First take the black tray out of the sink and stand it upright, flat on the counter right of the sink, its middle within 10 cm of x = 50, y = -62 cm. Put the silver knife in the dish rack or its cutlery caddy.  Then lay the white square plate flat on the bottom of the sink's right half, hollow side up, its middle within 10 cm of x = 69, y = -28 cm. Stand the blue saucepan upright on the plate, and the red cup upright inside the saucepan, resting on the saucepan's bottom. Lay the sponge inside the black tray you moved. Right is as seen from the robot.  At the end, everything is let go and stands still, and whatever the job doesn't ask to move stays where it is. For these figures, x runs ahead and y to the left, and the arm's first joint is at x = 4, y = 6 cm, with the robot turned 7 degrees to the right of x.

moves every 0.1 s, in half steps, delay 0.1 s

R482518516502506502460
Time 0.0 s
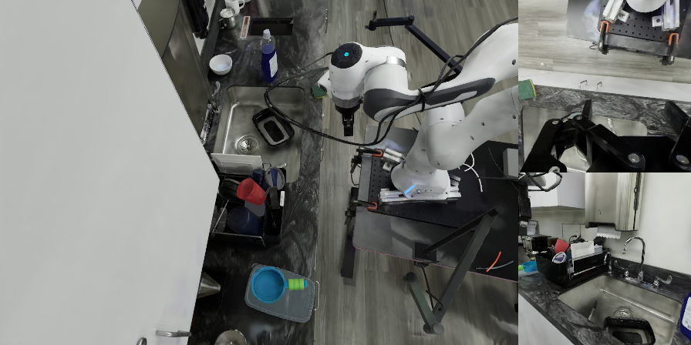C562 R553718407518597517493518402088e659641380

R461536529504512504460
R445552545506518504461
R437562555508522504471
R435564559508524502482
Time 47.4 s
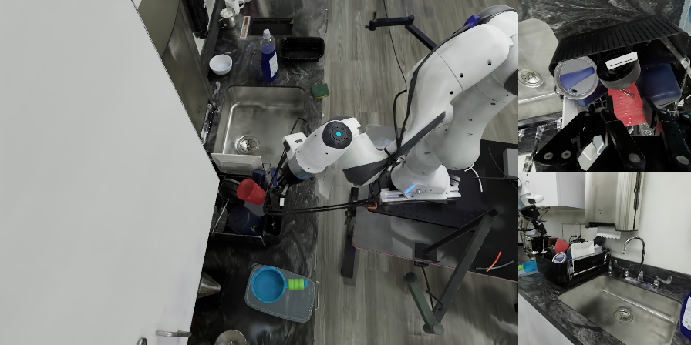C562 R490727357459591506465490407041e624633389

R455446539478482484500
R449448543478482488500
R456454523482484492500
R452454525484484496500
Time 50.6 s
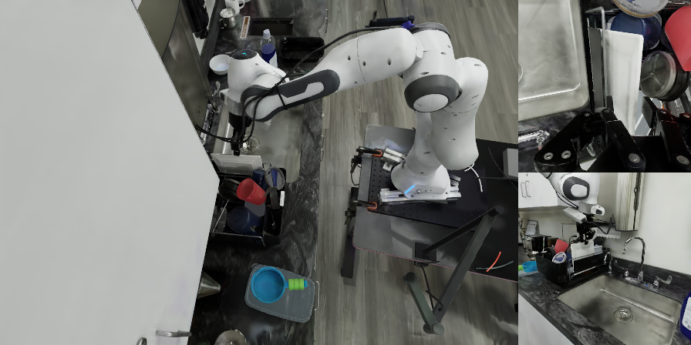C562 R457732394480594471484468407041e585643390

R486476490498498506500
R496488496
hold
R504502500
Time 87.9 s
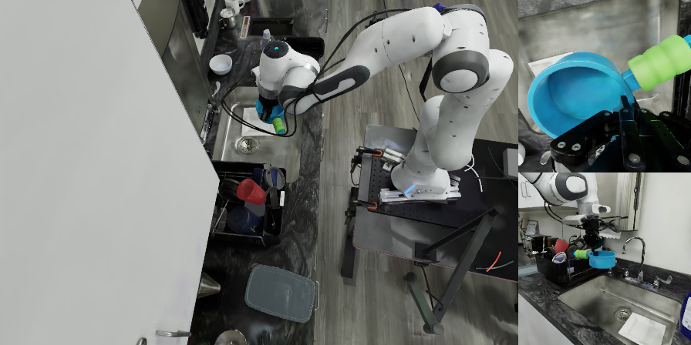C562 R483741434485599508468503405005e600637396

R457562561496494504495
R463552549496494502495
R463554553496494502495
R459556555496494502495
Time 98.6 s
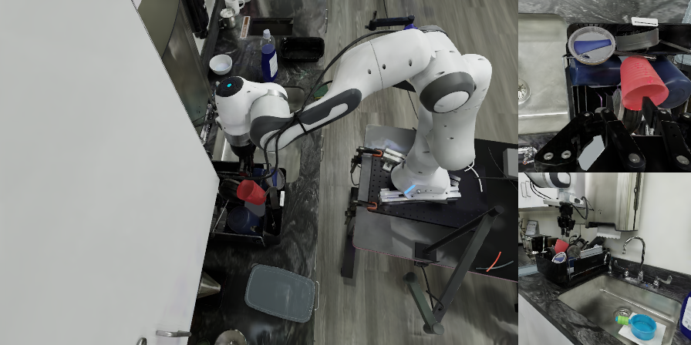C562 R469724369501599488485489402041e587642387

R480514492508502506500
R478516492508502506500
R480512494506504506500
R482508496506504504500
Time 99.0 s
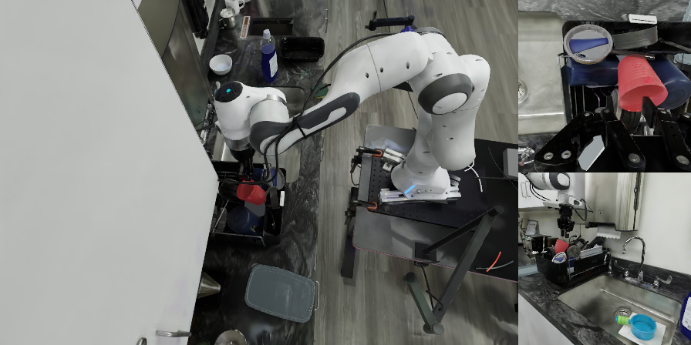C562 R468726367501599489485489402041e586642386

R484504500506502504500
R484502502506502506500
R486502502506502506500
R488502502506502504500
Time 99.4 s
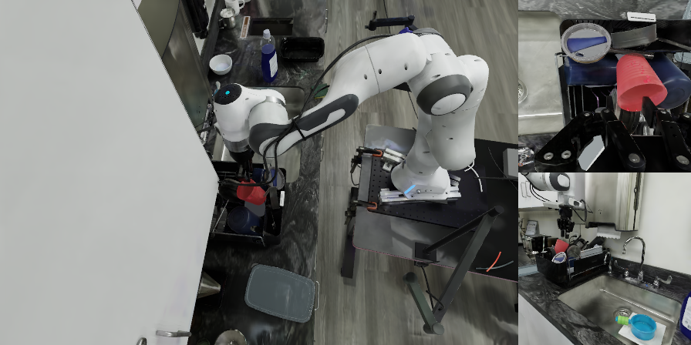C562 R468727366501599489485489402041e586643386

R490502502504502504500
R492502502
R494502504
R498500504
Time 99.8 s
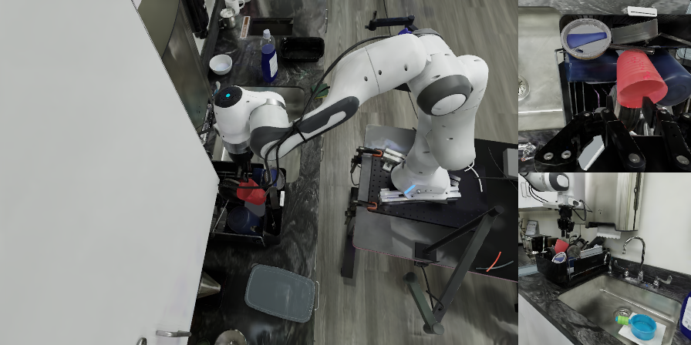C562 R466727366499600491484491402041e585643386

hold
hold
hold
hold
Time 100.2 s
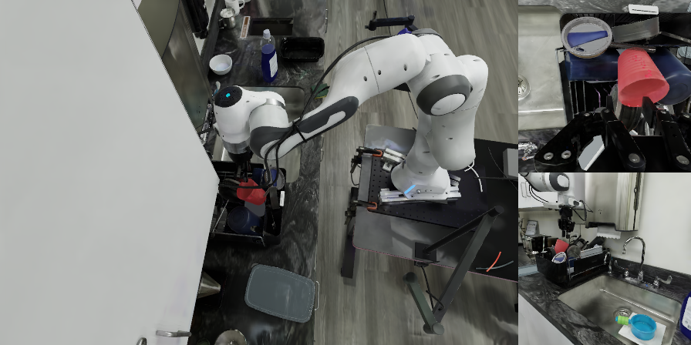C562 R466727367499600491484491402041e585643386

hold
hold
R510520500498508500500
R516536502498516500500
R520546502496518500500
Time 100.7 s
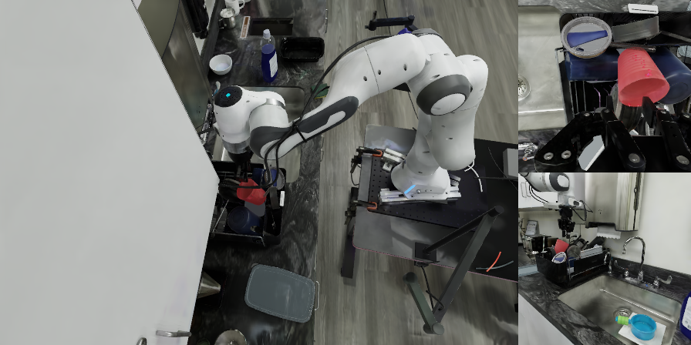C562 R466728367498600491482491402041e585643386

R522550500496514500500
R520542498496510500500
R516534496496506500500
R514526494
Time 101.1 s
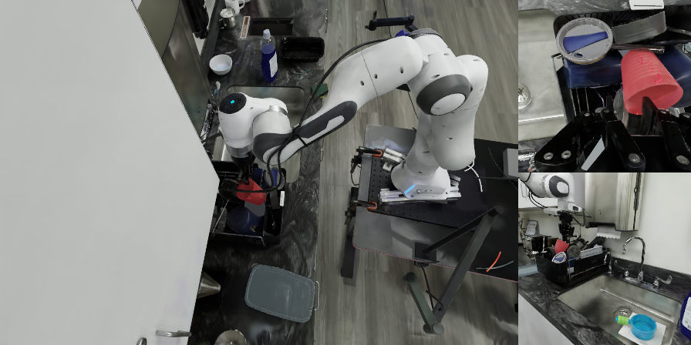C562 R467735367498600491476491403041e585643386

R512522494
R512522492
R510524492
R510524492
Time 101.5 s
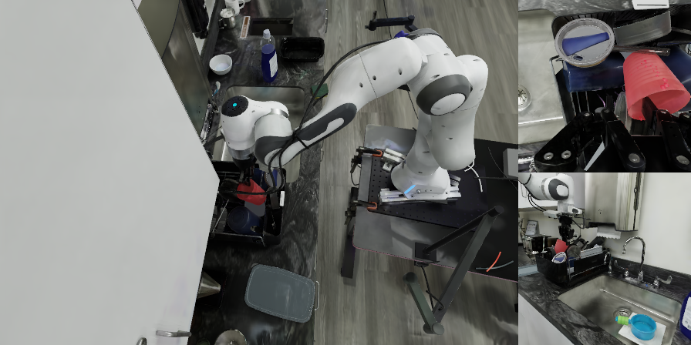C562 R467737368498600492476491403041e585643386

R508518492
R508512492
R508508492
R508506492
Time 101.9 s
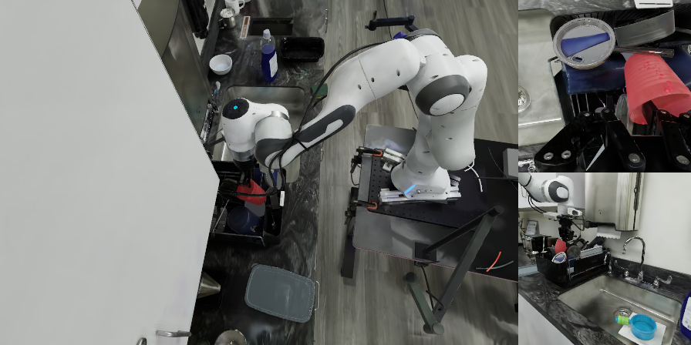C562 R467739367498600492476491403041e585643386

R508506492496502500460
R508504492496502500460
R508502494496502500464
R506498496498502500474
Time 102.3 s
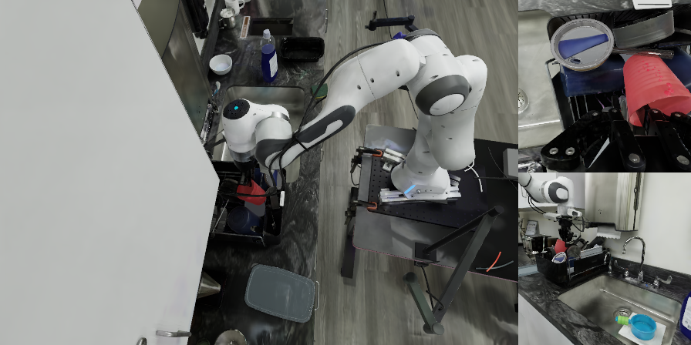C562 R468740367498600490475490404021e585643386

R506496498498500500484
R506496500500500500493
R506496500500500500493
R504496502500500500493
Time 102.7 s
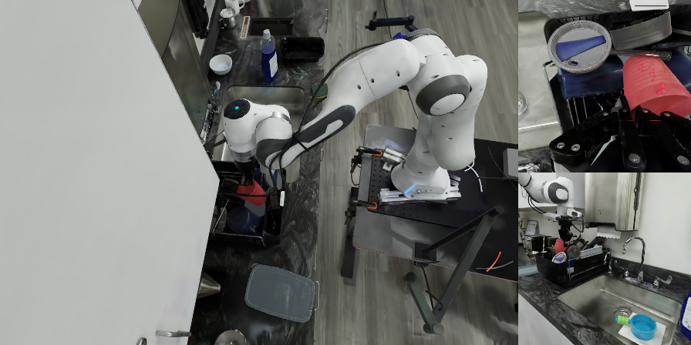C562 R468740366498599489474489404007e585643386

hold
hold
hold
hold
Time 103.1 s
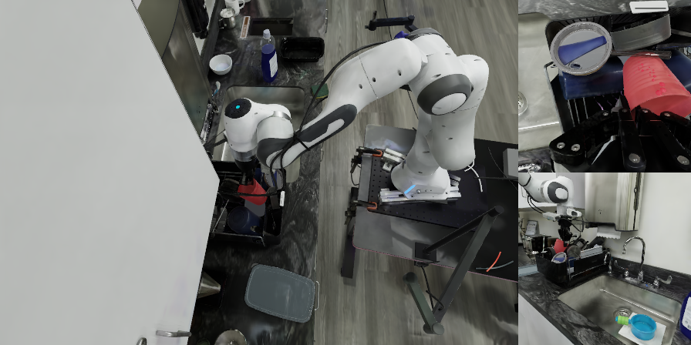C562 R469740366497599489474489404007e586643386

hold
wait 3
R490470502
R478440506
R481416538
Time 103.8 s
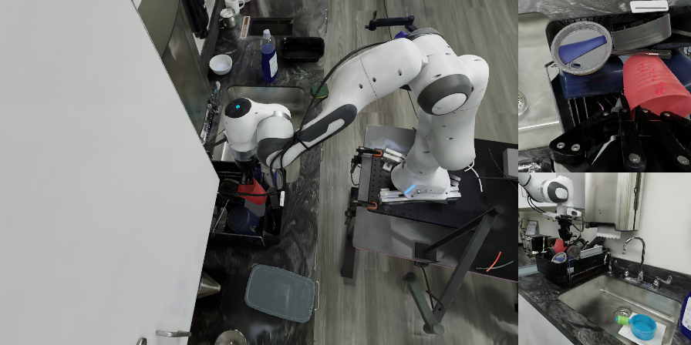C562 R468739367497599489474489404007e586642386

R487402570
R504426592
R516454602
R526480600
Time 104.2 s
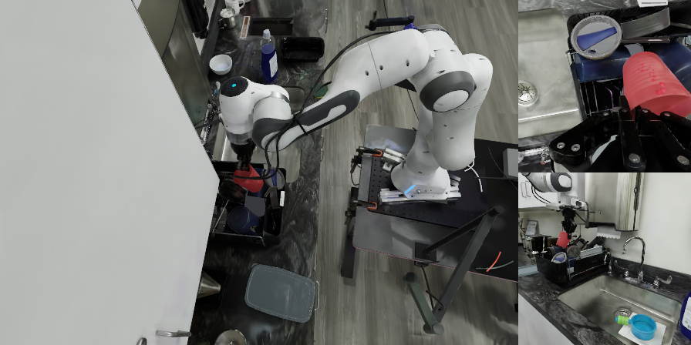C562 R467727376496599490473489404007e588641388

R523496572
R529502569
R533504571
R536502583500498498493
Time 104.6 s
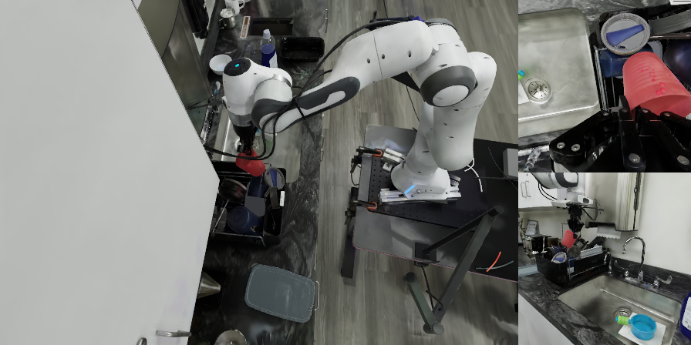C562 R469725388496599490473489404007e591640391

R533500571
R531504573502502500493
R527510574502504502493
R524516584504506504493
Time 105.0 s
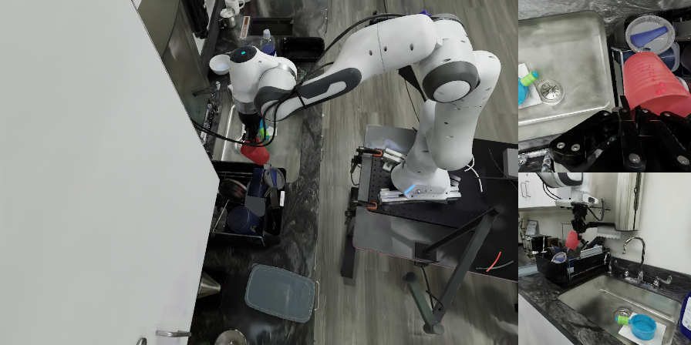C562 R473726400496599490471490405007e593639393

R519514572504506504493
R517520576506508504493
R513524578508512506493
R510530588510514508493
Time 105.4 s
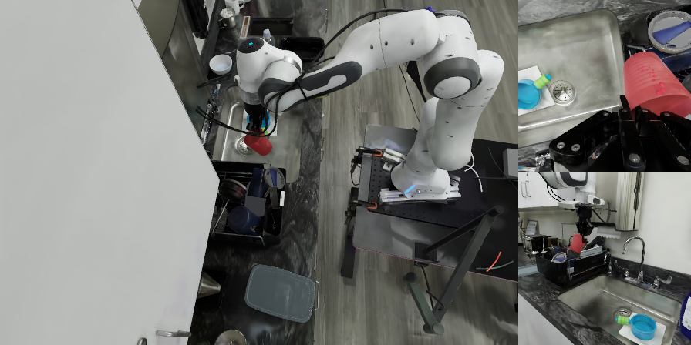C562 R476728410494599491466490406007e595638394

R511526574510512506493
R511530576512514506493
R509532580516518508493
R506538590518524508493
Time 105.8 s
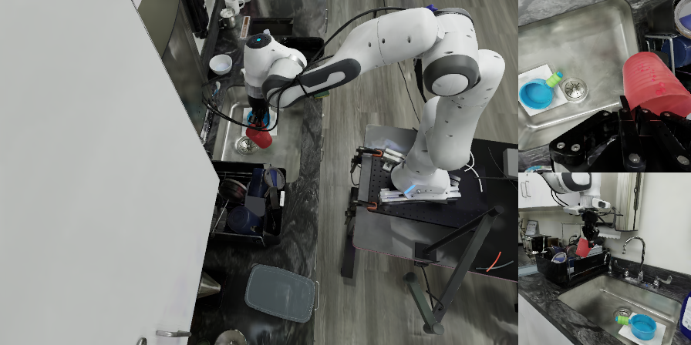C562 R477733421490599494459491409007e596638396

R507530574514520506493
R505534574514522506493
R501540578516524508493
R498548586518528508493
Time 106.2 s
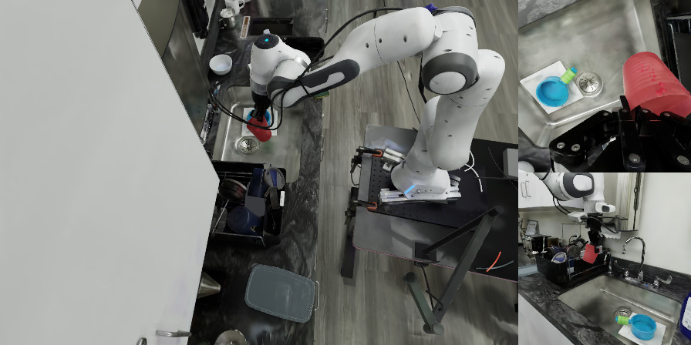C562 R477738432485599500449493414007e596638397

R497540566516522506493
R495544568516522506493
R491546574516526506493
R490552584518528508493
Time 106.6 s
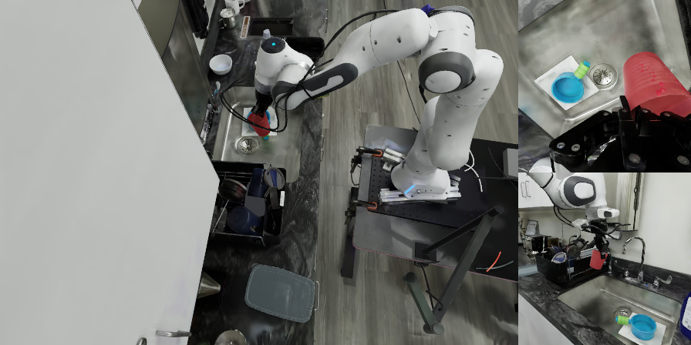C562 R478743441481598508439495421007e595639398

R490558592518530508493
R490562594518532510493
R488560594518532510493
R488560592518532510493
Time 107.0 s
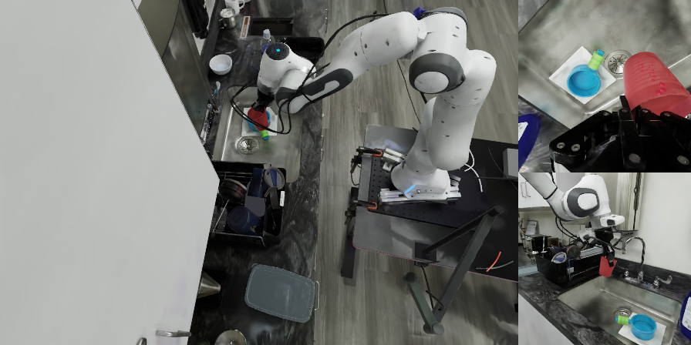C562 R478751454478596518427496432007e591640400

R486560592516530508493
R486560590516530508493
R484562590518530510493
R480560590518530510493
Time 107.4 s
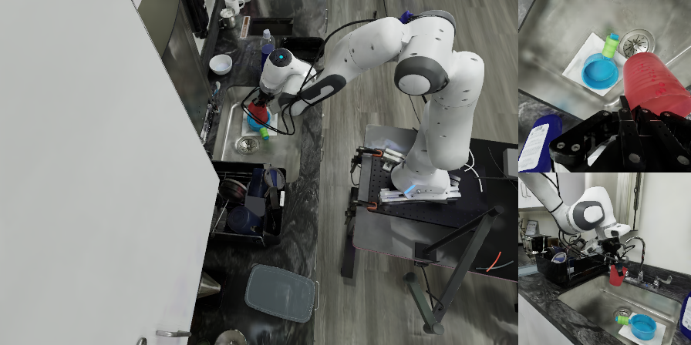C562 R479759467477593527417495445007e585644402

R476560586518530510493
R474562586518530508493
R472564586518528508493
R470568587518528508493
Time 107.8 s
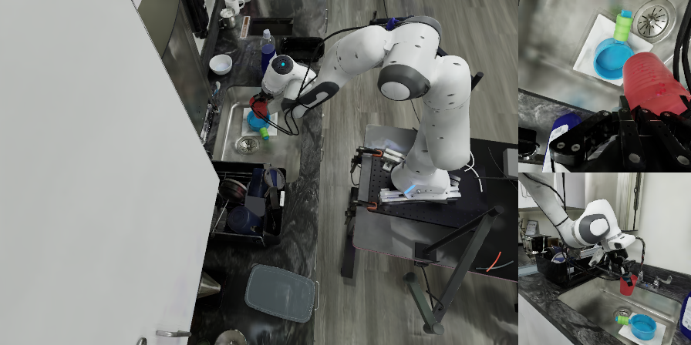C562 R479766479477590537409493459007e578649403

R471554567516520504493
R471562559514516504493
R471572555512514504493
R473584558512514504493
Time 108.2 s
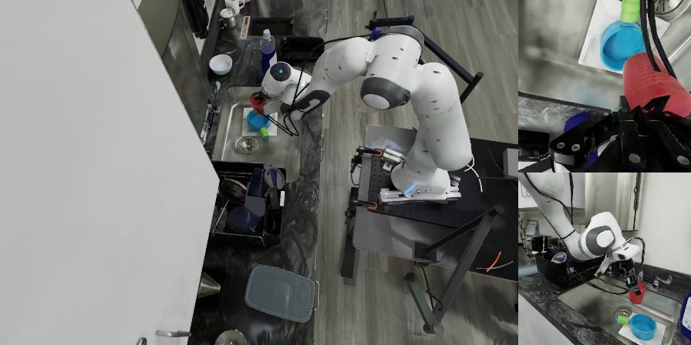C562 R479774488478587544405491471007e569656403

R477574548510510502493
R477584538508506500493
R475594528506504500493
R478604526506504500493
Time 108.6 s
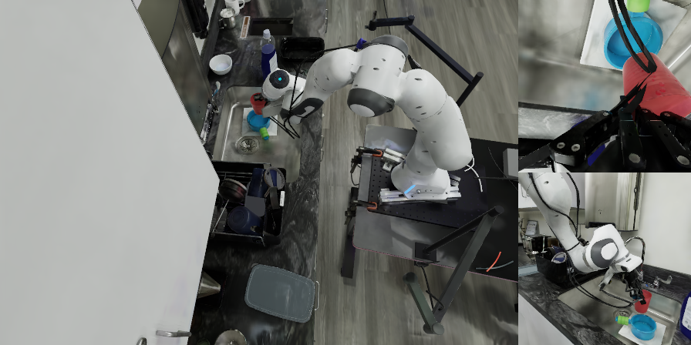C562 R479783494479585549403490476007e562664403

R478590522
R480592520
R480588518e462572523
R482586516e466570525
